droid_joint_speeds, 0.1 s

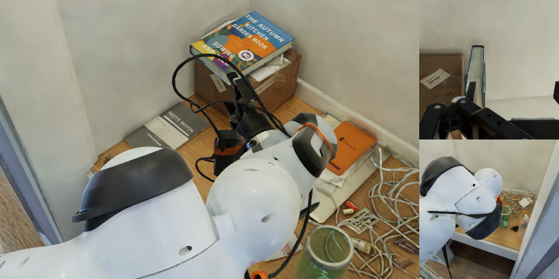R joints -43 56 52 -108 73 121 -55, 641 261 240, 18 98 10, -1 -10 99, 88. Camera 169 -361 915, 38 56 -74, 83 -56 0

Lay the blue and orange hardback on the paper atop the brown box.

[0.02, -0.01, -0.03, 0.01, 0.00, -0.03, 0.02, 0.00]
